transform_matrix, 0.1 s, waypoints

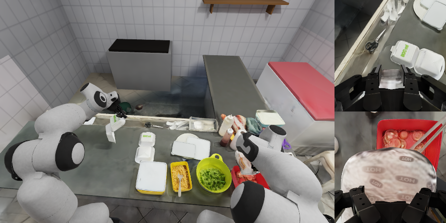R 367 -532 208, -1 1 -100, -100 -9 1, 71. L 644 291 282, 19 -45 -87, -90 -43 2, 33. Camera -60 -70 1072, 69 5 -72, 7 -100 0
right matrix: 0.094 -0.995 -0.014 0.367 -0.995 -0.094 0.013 -0.532 -0.014 0.013 -1.000 0.208; gripper: 0.071
left matrix: 0.389 -0.900 0.195 0.644 -0.780 -0.434 -0.451 0.291 0.491 0.024 -0.871 0.282; gripper: 0.033

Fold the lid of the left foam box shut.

right matrix: 0.141 -0.990 -0.002 0.363 -0.990 -0.141 -0.002 -0.447 0.002 0.002 -1.000 0.212
left matrix: 0.153 -0.977 0.145 0.570 -0.714 -0.211 -0.668 0.298 0.683 -0.001 -0.730 0.307; gripper: 0.034
